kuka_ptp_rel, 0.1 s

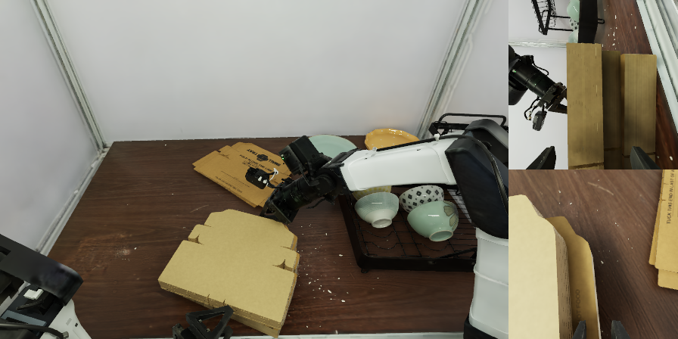R joints 44 109 71 -15 -16 -12, 316 -34 88, 24 60 -77, 89 -45 -7, 22. L joints -104 113 19 77 -58 74, 58 48 78, 69 -71 -15, -14 7 -99, 62. Camera -191 -15 654, 76 1 -65, 0 -100 -2

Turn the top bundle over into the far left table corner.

R: PTP_REL {A1 0.70, A2 -0.34, A3 -0.41, A4 0.04, A5 -0.18, A6 -0.19}
R: GRIP(23.0)
L: GRIP(62.3)
